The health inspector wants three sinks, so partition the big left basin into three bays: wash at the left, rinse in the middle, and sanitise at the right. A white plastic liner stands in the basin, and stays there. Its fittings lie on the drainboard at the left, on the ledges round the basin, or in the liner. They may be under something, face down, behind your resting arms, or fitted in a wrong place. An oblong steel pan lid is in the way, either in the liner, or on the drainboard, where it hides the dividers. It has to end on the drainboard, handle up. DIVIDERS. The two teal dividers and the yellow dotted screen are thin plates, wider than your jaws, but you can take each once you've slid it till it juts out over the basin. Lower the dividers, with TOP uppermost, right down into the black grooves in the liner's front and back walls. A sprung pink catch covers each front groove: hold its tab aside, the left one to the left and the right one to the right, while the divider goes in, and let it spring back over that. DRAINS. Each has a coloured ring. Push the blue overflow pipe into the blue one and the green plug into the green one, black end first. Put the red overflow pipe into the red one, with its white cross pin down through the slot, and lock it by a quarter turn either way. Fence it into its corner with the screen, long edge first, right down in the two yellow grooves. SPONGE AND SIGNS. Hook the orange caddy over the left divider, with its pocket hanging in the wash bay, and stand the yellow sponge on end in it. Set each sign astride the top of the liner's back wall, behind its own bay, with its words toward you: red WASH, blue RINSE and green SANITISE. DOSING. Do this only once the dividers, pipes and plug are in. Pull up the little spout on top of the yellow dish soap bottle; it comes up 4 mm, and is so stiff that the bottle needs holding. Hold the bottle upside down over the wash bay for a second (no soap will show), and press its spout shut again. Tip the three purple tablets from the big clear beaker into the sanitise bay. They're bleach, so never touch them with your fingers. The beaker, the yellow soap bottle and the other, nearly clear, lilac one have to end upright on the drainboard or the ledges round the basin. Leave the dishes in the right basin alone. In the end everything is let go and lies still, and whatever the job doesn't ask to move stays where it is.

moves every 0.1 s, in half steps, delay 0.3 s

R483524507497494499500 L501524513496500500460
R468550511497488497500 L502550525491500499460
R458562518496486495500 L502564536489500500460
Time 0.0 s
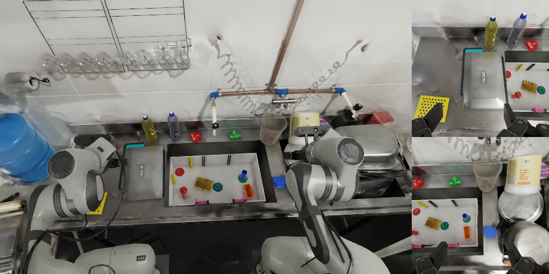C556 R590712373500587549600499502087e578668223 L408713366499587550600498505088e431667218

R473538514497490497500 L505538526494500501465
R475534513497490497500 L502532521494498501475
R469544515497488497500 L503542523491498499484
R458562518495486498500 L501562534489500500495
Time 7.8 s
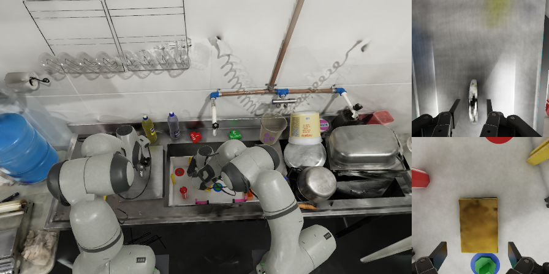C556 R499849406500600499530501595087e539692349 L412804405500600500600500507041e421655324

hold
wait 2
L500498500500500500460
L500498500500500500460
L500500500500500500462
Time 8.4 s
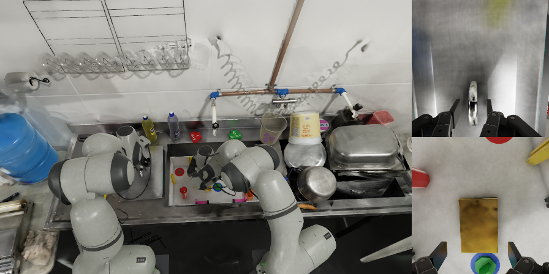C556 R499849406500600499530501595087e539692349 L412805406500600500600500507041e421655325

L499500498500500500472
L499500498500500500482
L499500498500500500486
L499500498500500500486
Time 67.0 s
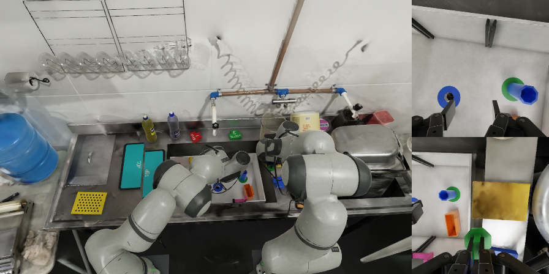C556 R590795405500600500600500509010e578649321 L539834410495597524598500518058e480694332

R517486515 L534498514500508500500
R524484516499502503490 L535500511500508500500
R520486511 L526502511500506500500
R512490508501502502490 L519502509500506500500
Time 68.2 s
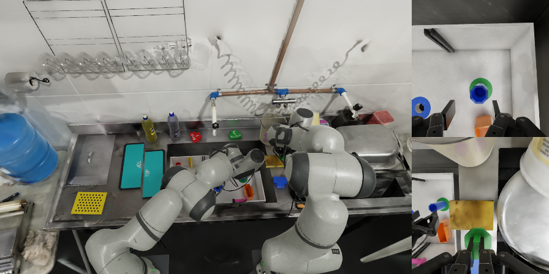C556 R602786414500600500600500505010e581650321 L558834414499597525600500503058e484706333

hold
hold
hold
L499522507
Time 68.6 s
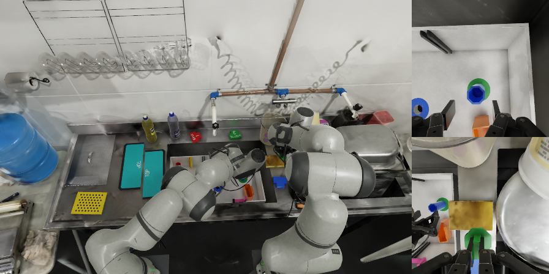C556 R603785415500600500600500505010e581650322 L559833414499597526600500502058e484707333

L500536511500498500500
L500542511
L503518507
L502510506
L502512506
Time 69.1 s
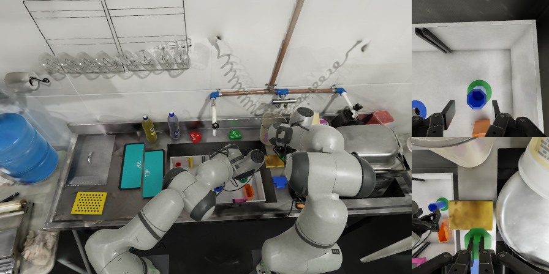C556 R603785415500600500600500505010e581650322 L558839415499597525600501503058e484711334

L500520504
L502518506
L502512506500498500500
L502512504
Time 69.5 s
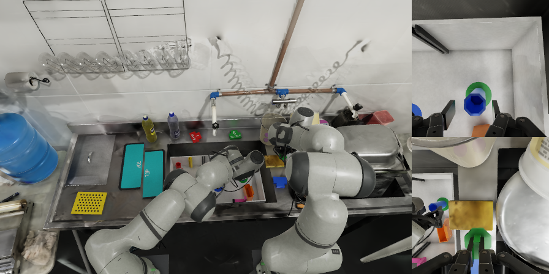C556 R603785415500600500600500505010e581650322 L559842416499597526600501503058e484716334

L502514504
L502510504
L501504502
hold
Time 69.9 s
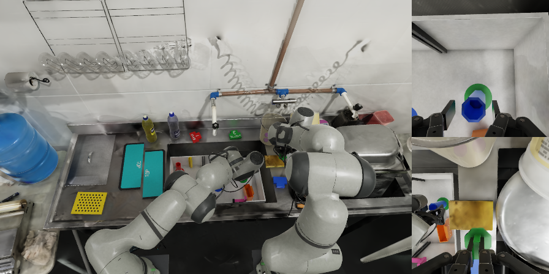C556 R603785415500600500600500505010e581650322 L559845417498597525600501504058e484720334

hold
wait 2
L500498500500500500460
L500498500500500500460
L497500499500500500460
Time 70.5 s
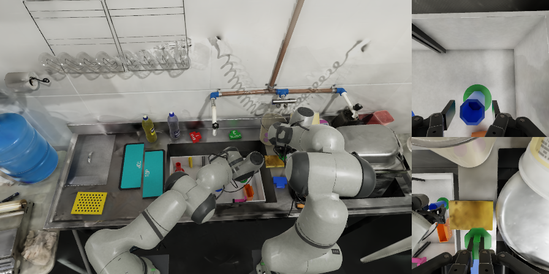C556 R603785415500600500600500505010e581650322 L559846417498597526600501504058e484721334

L499500498500500500460
L500500500502500499465
L501500502502500499467
L500500500499500498467
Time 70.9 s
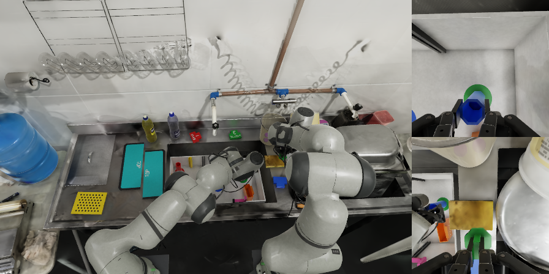C556 R603785415500600500600500505010e581650322 L559846417498597525600501504034e484721334

L501500502499500498467
hold
hold
hold
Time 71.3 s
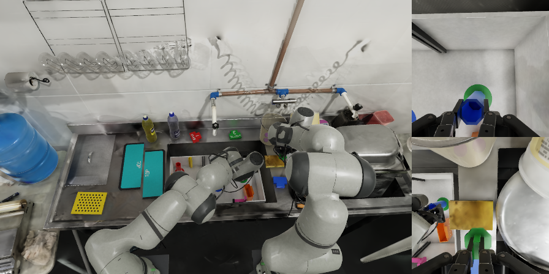C556 R603785415500600500600500505010e581650322 L559846417499597526600500504033e484721334

L502492499
L502486499
L502478499
L502478499
L499482498
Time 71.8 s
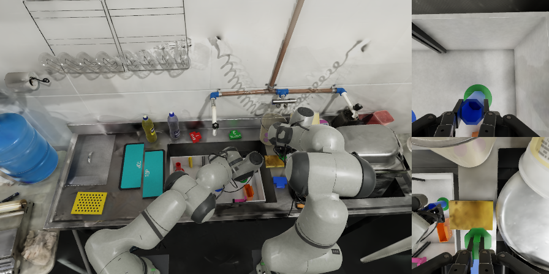C556 R603785415500600500600500505010e581650322 L559845417499597526600500504033e484719334

L499482498
L497472499
L497462499
L497474497
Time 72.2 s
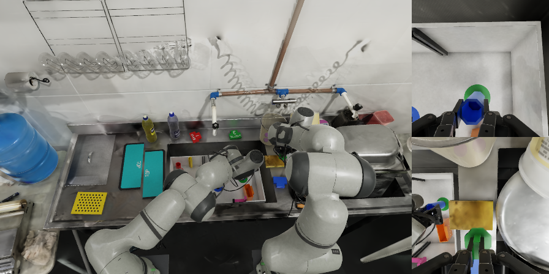C556 R603785415500600500600500505010e581650322 L559841418500597526600499504033e484715334

L496494495
L497508497
L497504499
hold
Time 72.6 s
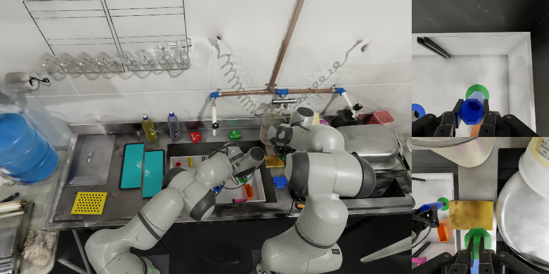C556 R603785415500600500600500505010e581650322 L559835418500597526600499504033e483711334

hold
hold
hold
hold
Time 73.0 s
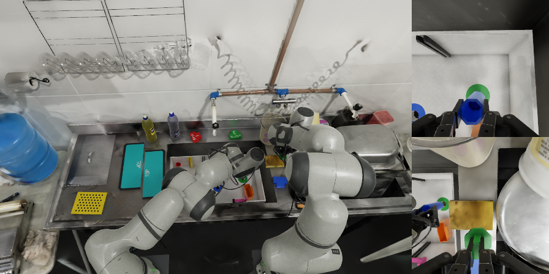C556 R603785415500600500600500505010e581650322 L559836417499597526600500504033e483711334

L472498490501488502490
L444494480501478502490
L439492478503480501490
L441492479504480498490
L439496478503476501490
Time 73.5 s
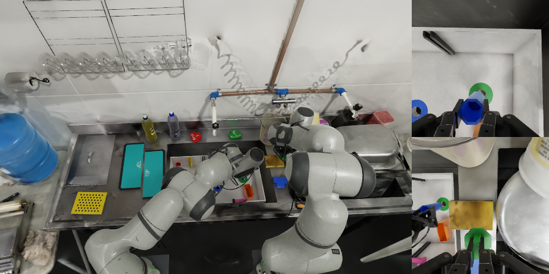C556 R603785415500600500600500505010e581650322 L555836416497597525599501510033e483709334

L444494480503480501490
L444490480502480499490
L438494476502476499490
L441496479503480501490
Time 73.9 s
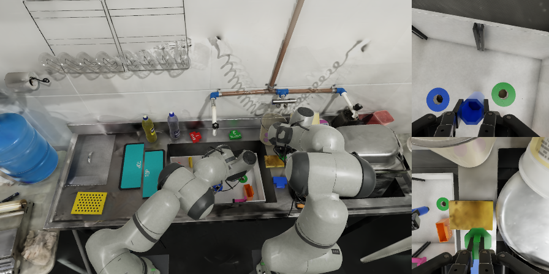C556 R603785415500600500600500505010e581650322 L542835412492596525596501526033e482698331

L449492482503482501490
L453494481502480499490
L452496484502482499490
L463496490502488499490
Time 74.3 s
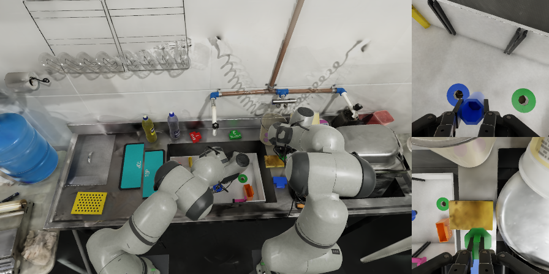C556 R603785415500600500600500505010e581650322 L530833407488596525591501541033e481691328

L477506492502492499490
L487514495502494499490
L488518498502494499490
L492514501
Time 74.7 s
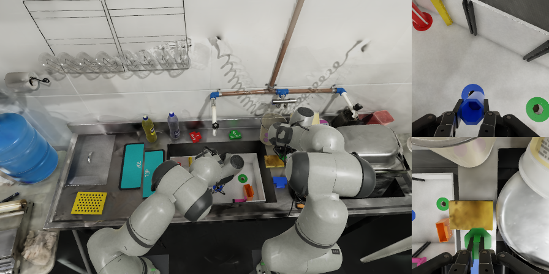C556 R603785415500600500600500505010e581650322 L521833404485596524586501551033e480687327

L492510501
L491510499500496500490
L494510501
L499508503
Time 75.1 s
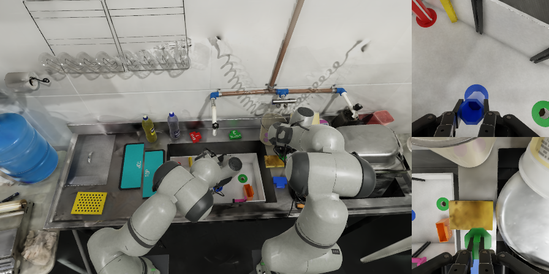C556 R603785415500600500600500505010e581650322 L519836403484596524584500554033e481688327

L500508504
L500506504
L500502504
L502498504
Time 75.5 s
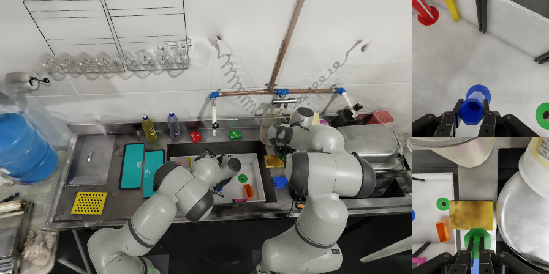C556 R603785415500600500600500505010e581650322 L518838403484596523583501555033e481688327

hold
hold
hold
hold
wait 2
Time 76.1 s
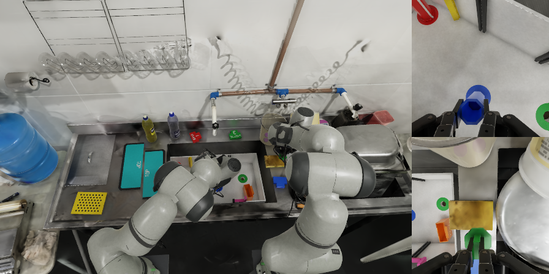C556 R603785415500600500600500505010e581650322 L518838403484596523583501555033e481689327

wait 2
L500508500499502498490
L500514500497504497490
L500514500
L501510502
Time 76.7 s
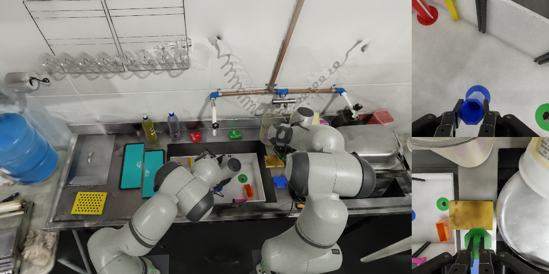C556 R603785415500600500600500505010e581650322 L518838403484596524584500555033e481689327

L503508501
L503514497
L502516499
L503508501
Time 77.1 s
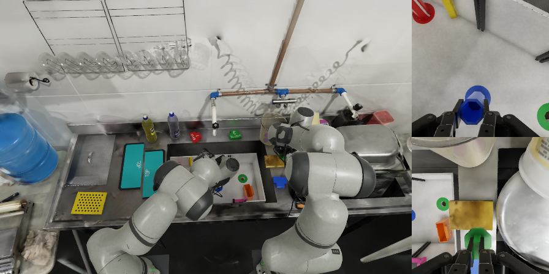C556 R603785415500600500600500505010e581650322 L518841403486596522584500554033e481691328

hold
hold
hold
L501504502
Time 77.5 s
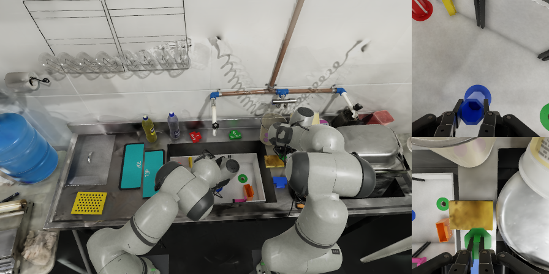C556 R603785415500600500600500505010e581650322 L518843403486596522584500554033e481692329

L501510502
L501516502
L501518502
L500516500
L500514500
L500510500
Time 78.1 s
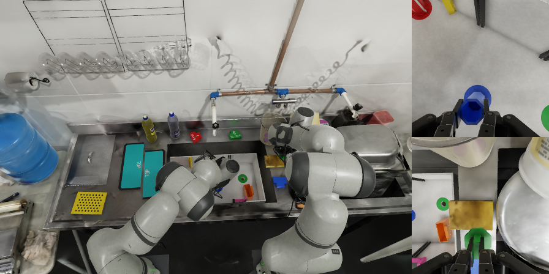C556 R603785415500600500600500505010e581650322 L518845403485596522584500554033e482693329

L503508501
L503508501
L500508500
L500508500
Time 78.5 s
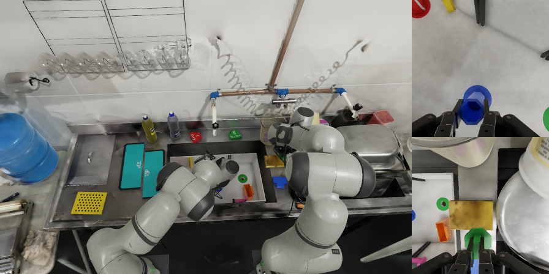C556 R603785415500600500600500505010e581650322 L518846403485596522584500554033e482695329

L500508500
L500506500
L500506500
L500508500
L500508500
L500506500
L500506500
L500508500
L500504500500500500514
L500502500500500500514
L500502500500500500514
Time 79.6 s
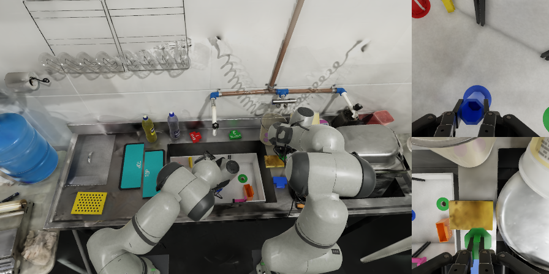C556 R603785415500600500600500505010e581650322 L518846403485596522584500554033e482695329

L500500500500500500509
hold
hold
hold
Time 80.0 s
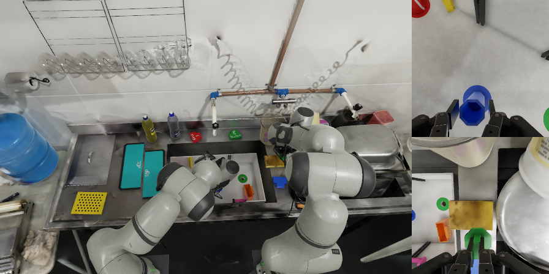C556 R603785415500600500600500505010e581650322 L518846403485596522584500554047e482695330

R481510480501504502490 L502474495500500500537
R461520460501508502490 L506450489500502500537
R449526448502508504490 L506432482498502501535
R467514468 L500458485498502501525
R468516481 L489470494496510502516
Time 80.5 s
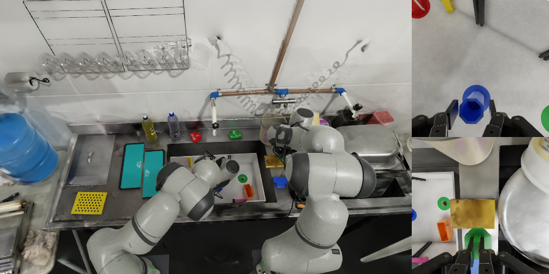C556 R599788411499600499600501502010e581649320 L519841403486596523585500553059e481692329

R455524482500502500490 L480470498494520501506
R436536473500504500490 L476450499491522499500
R461524484 L482464499494514501500
R467524499502500499490 L483476496494514501500
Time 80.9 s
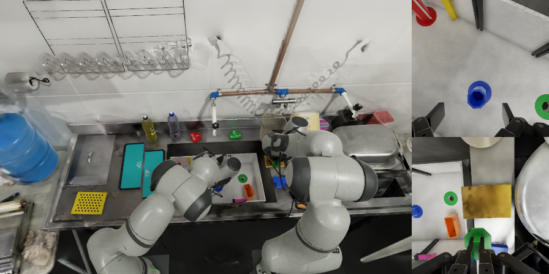C556 R590792404497600500600503500010e579648318 L518833401487597521588502547084e478684327

R457530507500498500490 L483478496494522501500
R436544508499496498490 L472462501492524501500
R457528507 L476470504494514501500
R473530514499498498490 L474480496494514501500
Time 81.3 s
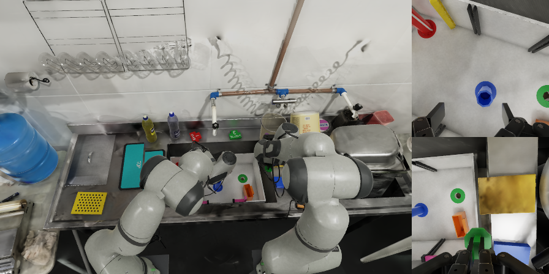C556 R583796402498600500600502500010e577648319 L515827401489598519593504536084e472678328

R472540516 L465482495492520501500
R455560521499496498490 L451468501492522501500
R468540516 L467474503496514500500
R480536515 L465484495496516500500
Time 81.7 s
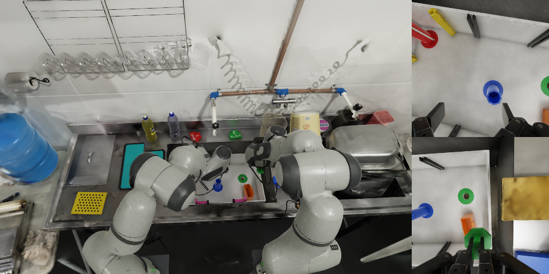C556 R573803403498600500600502502010e574652325 L509821402490598516597506523084e465673329

R484546518 L452488494494522501500
R473570522499498498490 L428478504494522501500
R478550520 L450482506496514500500
R486538519 L462492497496514500500
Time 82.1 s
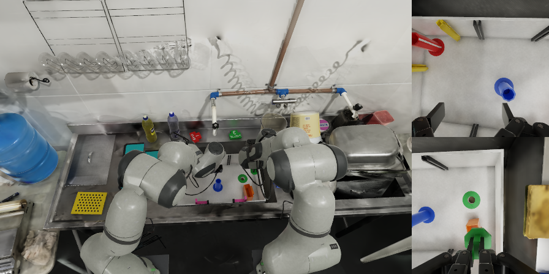C556 R567814406499600500600501504010e570658334 L499816402491599512599508507084e457667329

R491544519 L455494495494518502500
R487572521 L425488503494518502500
R487556521 L447488503496512500500
R489544520 L457494496496512500500
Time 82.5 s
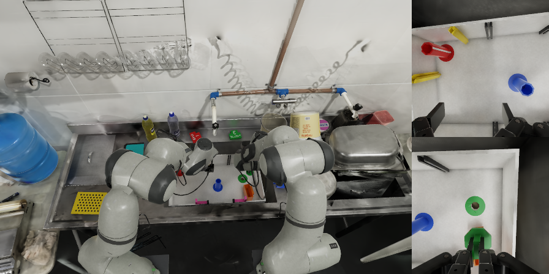C556 R563823410500600500600500505010e568665341 L489813403492599510600508496084e451664329

R489546520 L451496497496518500500
R485568521 L427490503496518500500
R491554519 L447492503497512499500
R493540514 L458494498497514499500
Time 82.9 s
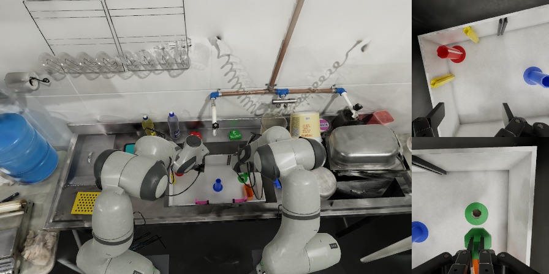C556 R561834413500600500600500505010e566674349 L477811404492599508598509484084e444661329

R493542509 L452496499496520500500
R493562509 L425490503496520500500
R496548510 L446494501496512500500
R497518508 L460494497497514499500
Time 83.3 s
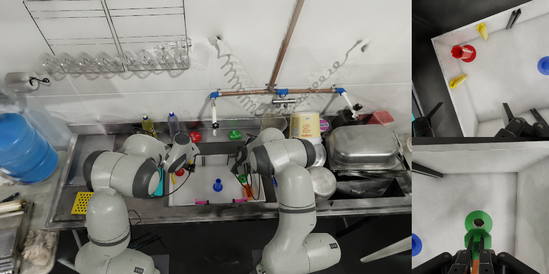C556 R559846416500600499600500505010e565684355 L463810405493600506595509470084e438659328

R497498503 L454494498496522500500
R500504500 L425490503496522500500
R501508497 L449492502497514499500
R500506500 L462494499497518499500
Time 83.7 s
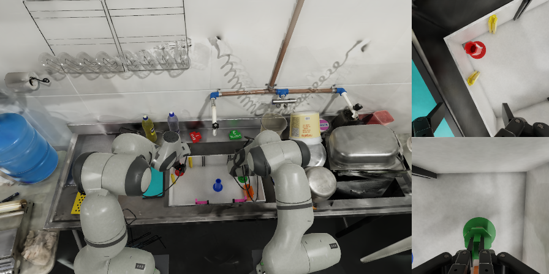C556 R558852417500600500600500505010e564690358 L451808406493600505590508458084e432658328

L454492498496526500500
L429490502496524500500
L430490504497526499500
L444492500497528497500
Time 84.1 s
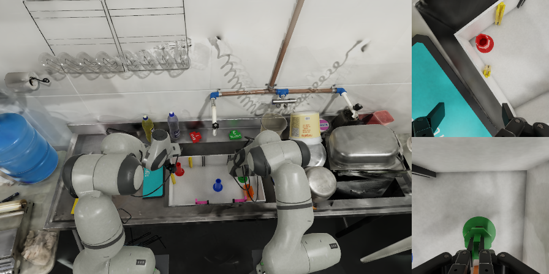C556 R558853417500600499600500505010e564691358 L441807406493600504584507446084e427657327

L452492501497522497500
L444492500497524497500
L444492500497530499500
L451492501497524499500
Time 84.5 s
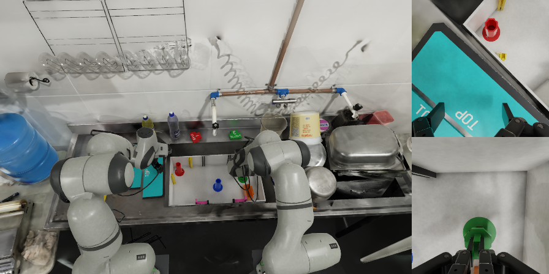C556 R558853417500600500600500505010e564691358 L426805407495600503572506431084e420656325

L446494501497522499500
L446494501497528497500
L446496501497524497500
L444500500497524497500
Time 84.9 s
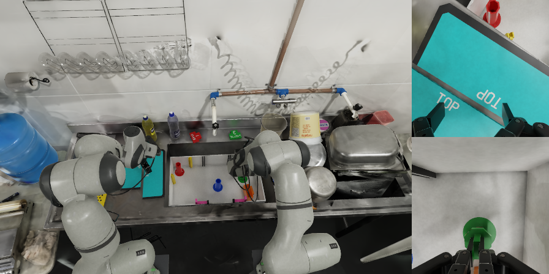C556 R558853417500600499600500505010e564691358 L414804408495600502558504419084e415655324

L447500503497528497500
L444500502498522496500
L441502499499522498500
L448504500499526498500
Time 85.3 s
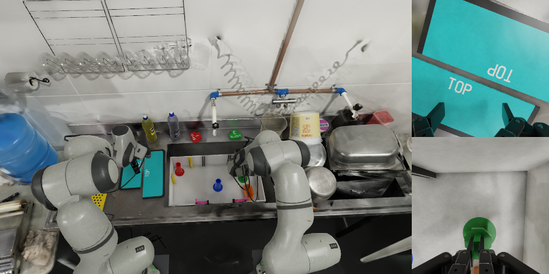C556 R558853417500600499600500505010e564691358 L402803408497600501541502409084e410656323

L449502502499524498500
L466502501499514498500
L478502499499510498500
L481502502499512498500
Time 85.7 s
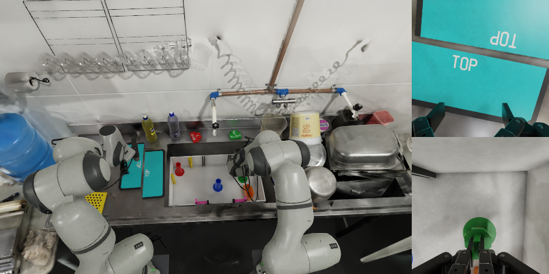C556 R558853417500600499600500505010e564691358 L389803408498600501524501403084e404657322

L470502500499512498500
L476504499499510498500
L487502501499508498500
L490502502499506498500
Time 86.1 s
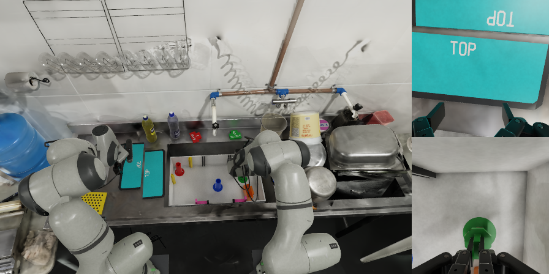C556 R558853417500600499600500505010e564691358 L382803408499600500514501401084e401658322

L487502501499506498500
L487502499499506498500
L489502500499506498500
L491500499
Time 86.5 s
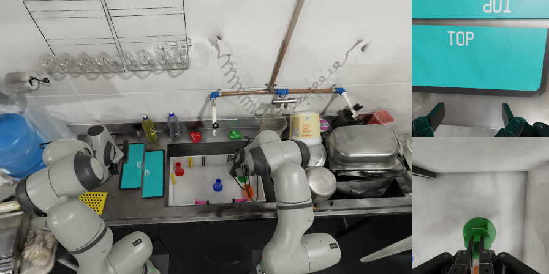C556 R558853417500600499600500505010e564691358 L379803408499600500508500400084e398659322

hold
hold
hold
hold
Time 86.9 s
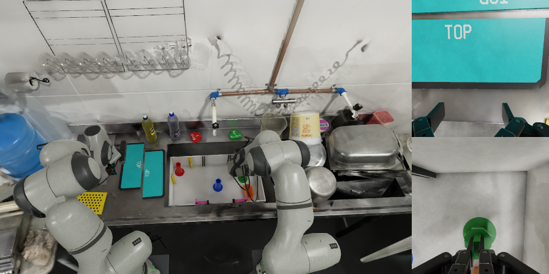C556 R558853417500600499600500505010e564691358 L377803408500600500506500400084e397659322

hold
hold
R501506502
R501512502
